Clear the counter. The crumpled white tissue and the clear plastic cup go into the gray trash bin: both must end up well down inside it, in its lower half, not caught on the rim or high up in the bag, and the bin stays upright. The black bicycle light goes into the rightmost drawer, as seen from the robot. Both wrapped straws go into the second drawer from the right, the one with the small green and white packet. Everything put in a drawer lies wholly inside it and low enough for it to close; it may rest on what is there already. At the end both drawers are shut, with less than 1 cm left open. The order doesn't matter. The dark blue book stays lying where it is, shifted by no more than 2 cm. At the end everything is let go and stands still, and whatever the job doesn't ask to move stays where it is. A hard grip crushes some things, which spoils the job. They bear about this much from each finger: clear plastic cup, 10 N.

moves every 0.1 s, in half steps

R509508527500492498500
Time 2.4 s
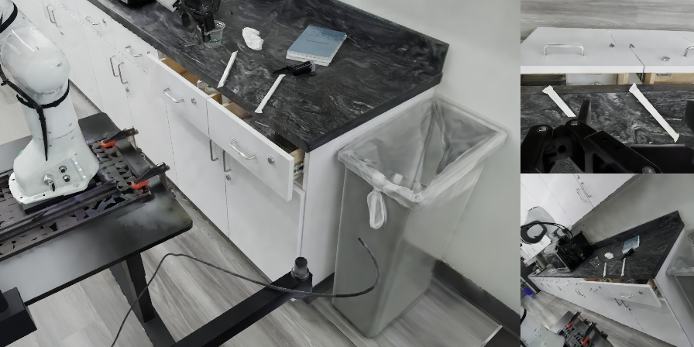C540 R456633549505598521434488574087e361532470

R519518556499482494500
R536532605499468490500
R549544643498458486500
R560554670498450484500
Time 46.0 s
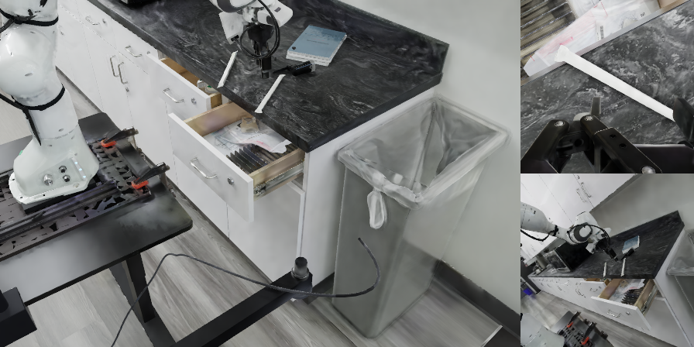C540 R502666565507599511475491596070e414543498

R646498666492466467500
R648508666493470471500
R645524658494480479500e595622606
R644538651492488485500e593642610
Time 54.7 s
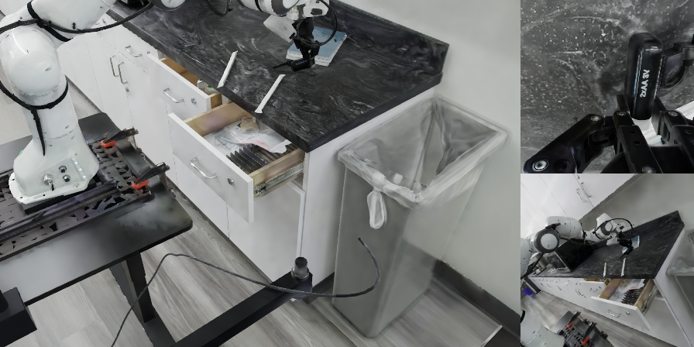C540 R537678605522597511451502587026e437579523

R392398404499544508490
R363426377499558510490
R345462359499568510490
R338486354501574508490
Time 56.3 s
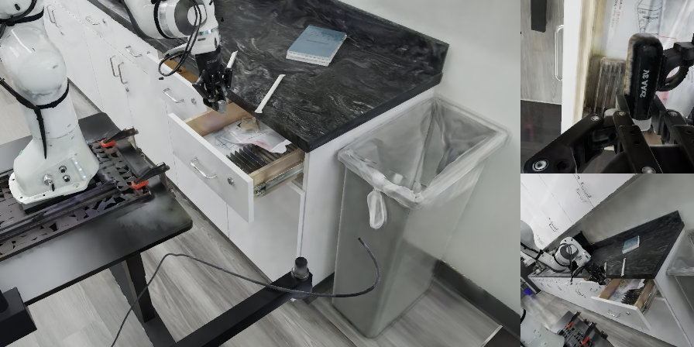C540 R469684539518597483568500574026e398536499

R527624511
R534622514e591568594
R538610518e579570594
R542600519
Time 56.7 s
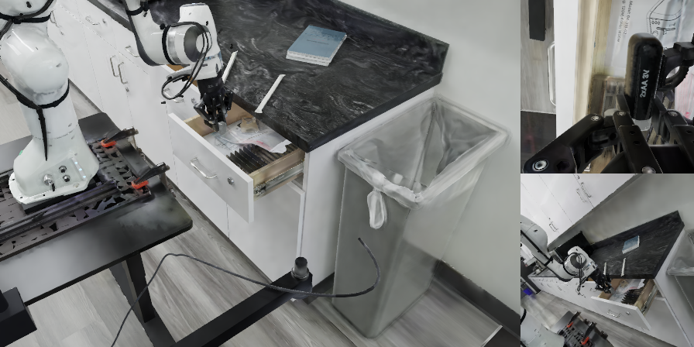C540 R468701538515597484569501572026e409543508

R540590520497496494490
R540586518499496494490
R540580514499496494490
R540578512
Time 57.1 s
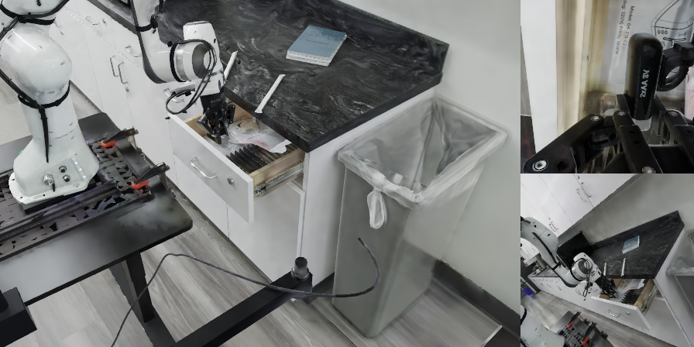C540 R469712538516597484569501573026e416551517

R540566512
R538554514497496494490
R534536514497496494490
R532520514497496494490
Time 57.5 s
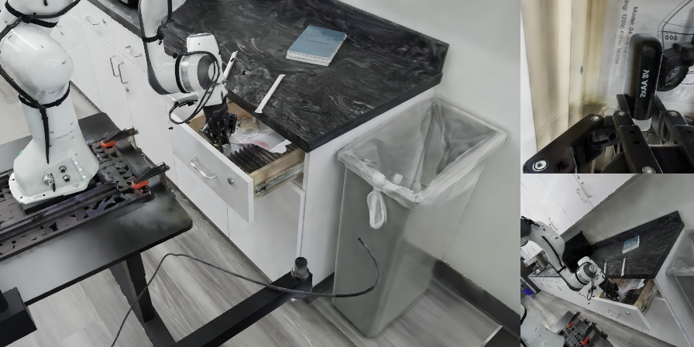C540 R470720538515597484569501573026e420557522

R530508515499496494490
R530502513499496494490
R530502513
R527502511
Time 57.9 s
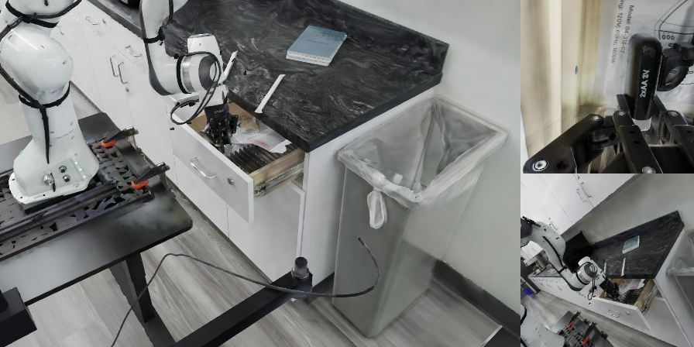C540 R472720539516597484568501573026e420558523

R523504511
R515506508
R506506503
R502506500
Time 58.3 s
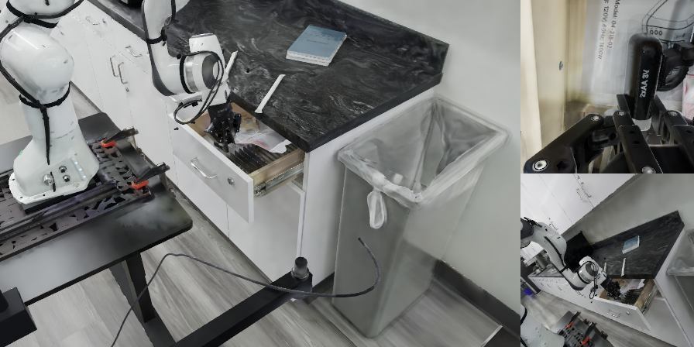C540 R474721540518597483567500574026e420559524

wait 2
R500496498
R498496500
R498496500
R498496500
R498496500
R498496500
R498496500
R498496500
R498496500
R498496500
R498496500
R498496500
R498496500
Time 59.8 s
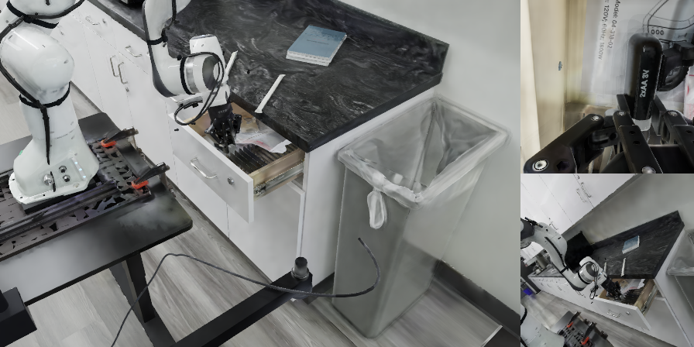C540 R474721540518597483567500574026e420559525

R498496500500502502514
R498496498500502502514
R496498498500502502514
R496498496500502502508
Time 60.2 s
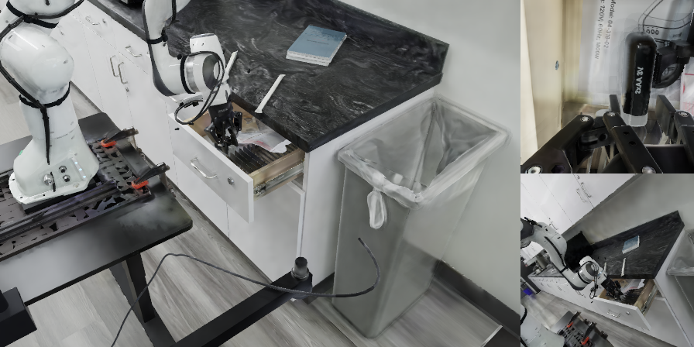C540 R475720541519597484568499574040e420558524

R493470495
R490442497
R488390497
R485350496
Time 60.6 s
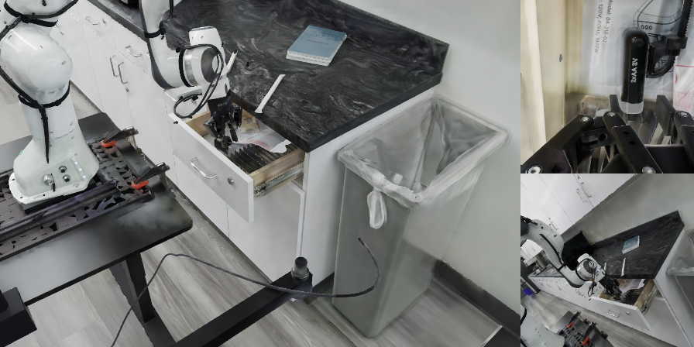C540 R475713541518597483569499573040e417553518

R478322484498496502500
R471310473500492504500
R442348450501468512500
R420392431501446522500
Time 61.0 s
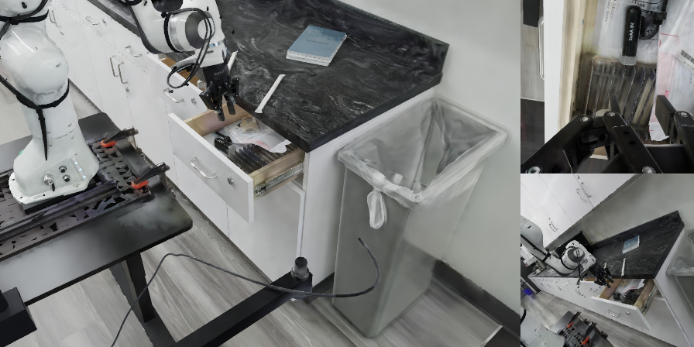C540 R472688538519597484562501578040e403538502

R402448419503428528468
R398484417503420530468
R401502423507416527470
R406508432511414523485
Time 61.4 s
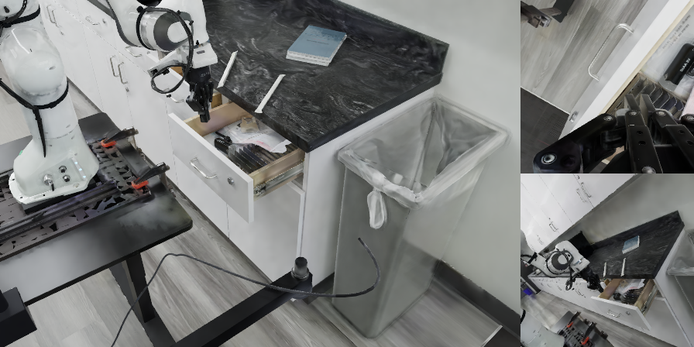C540 R458684524509599489525509596008e390532490

R410512438514414520500
R414516435516414518500
R431558445516426512500
R445600458515440508500
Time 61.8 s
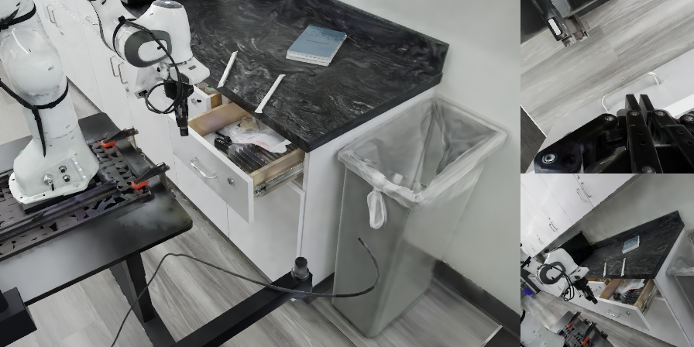C540 R445689514501600497483503598007e387532486

R467642480511462505500
R489678489502478504500
R507690493498490502500
R514694498498496502500
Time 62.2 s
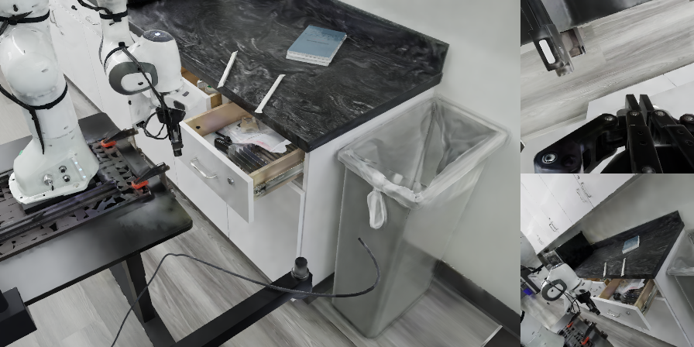C540 R440706512502600502471499596008e407539496

R527670505502500498500
R535642510504498496500
R542596519503498494500
R549558523503498492500
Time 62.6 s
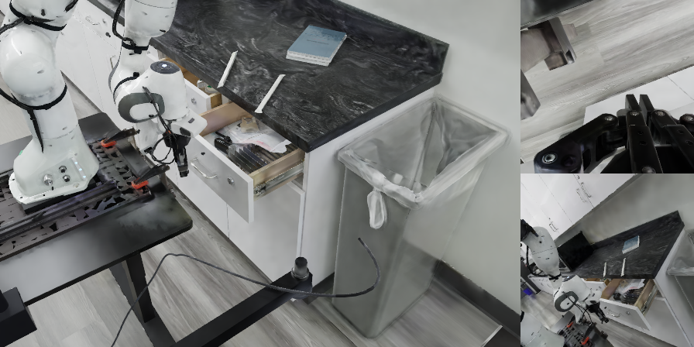C540 R442724514502600503471497596008e429556505

R551528526505498491500e534538502
R549512527505498491500e522522496
R560508533507498489500
R571508540507498487500
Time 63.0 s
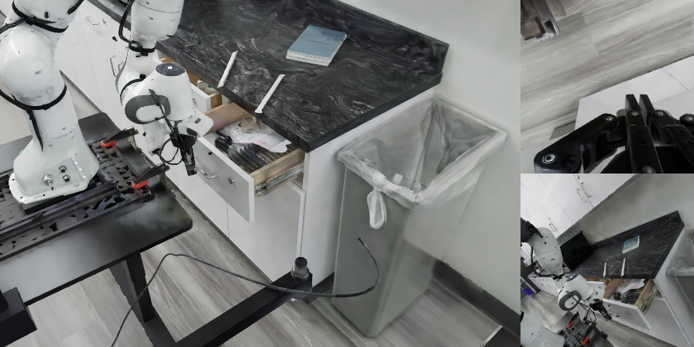C540 R447725518505600507470495595007e432559505

R602508563510500481500
R626510584513500476500
R644510600515500474500
R653512607517502472500
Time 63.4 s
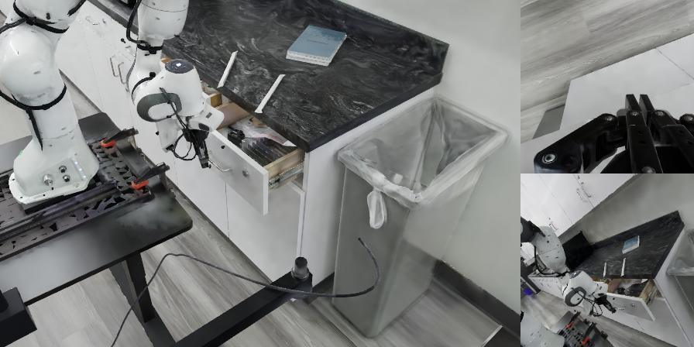C540 R458724527511599512469492595007e433560505

R653512605517502472500
R647514602517504474500
R622516583512506481500
R598518565509506487500
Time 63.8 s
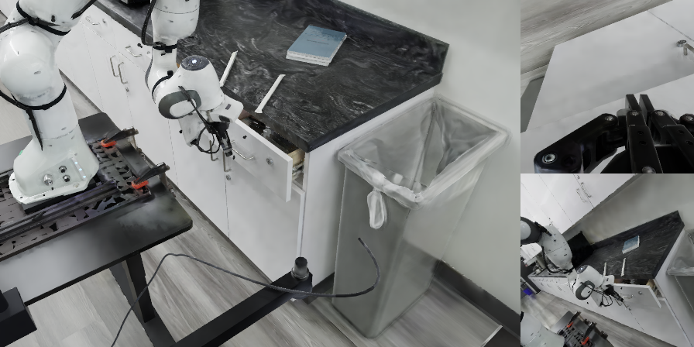C540 R475723540520596519467489594007e436564506

R578520549505506491500
R563520541501506494500
R554520536502506496500
R554520536500506496500
